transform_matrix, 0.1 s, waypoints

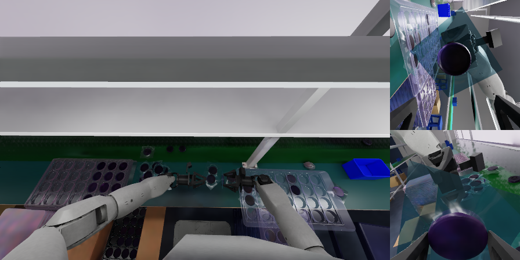R 377 -105 187, 7 99 -13, 95 -11 -28, 62. L 369 18 188, 0 -100 -3, -4 -3 100, 84. Base. Camera 164 59 1012, 56 2 -83, 2 -100 -1
right matrix: 0.288 0.955 0.072 0.377 0.106 -0.106 0.989 -0.105 0.952 -0.277 -0.132 0.187; gripper: 0.062
left matrix: 0.999 -0.043 0.000 0.369 -0.001 -0.027 -1.000 0.018 0.043 0.999 -0.027 0.188; gripper: 0.084
base: 0.000 0.000 0.000

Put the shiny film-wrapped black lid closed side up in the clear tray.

right matrix: 0.347 0.929 0.127 0.365 0.266 -0.228 0.937 -0.147 0.899 -0.292 -0.326 0.170; gripper: 0.050
left matrix: 0.978 -0.209 -0.015 0.364 -0.051 -0.168 -0.985 0.036 0.203 0.963 -0.175 0.188
base: 0.000 0.000 -0.001
